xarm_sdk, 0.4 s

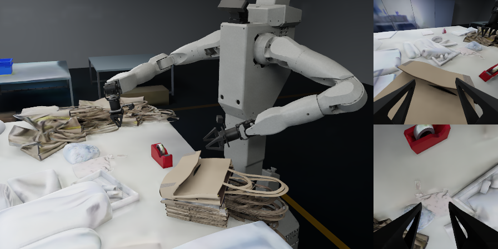R 555 -455 258, -13 10 -99, 59 81 0, 56. L 436 164 315, 78 -53 -32, -56 -83 -1, 85. Base. Head 0 52. Camera 1450 1305 960, -58 -74 -34, -79 62 0
right.set_servo_cartesian([555.0, -455.0, 258.0, 179.9, -9.4, 144.0])
right.set_gripper_position(533)
left.set_servo_cartesian([436.2, 164.2, 315.1, -177.7, -71.3, -36.6])
left.set_gripper_position(800)
base.move(0.0, 0.0, 0.0)
head.move(0.0, 52.0)

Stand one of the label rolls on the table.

right.set_servo_cartesian([554.9, -454.9, 257.9, 179.9, -9.4, 144.0])
right.set_gripper_position(530)
left.set_servo_cartesian([436.2, 164.2, 315.2, -177.6, -71.2, -36.6])
left.set_gripper_position(806)
base.move(-0.7, -12.0, 2.3)
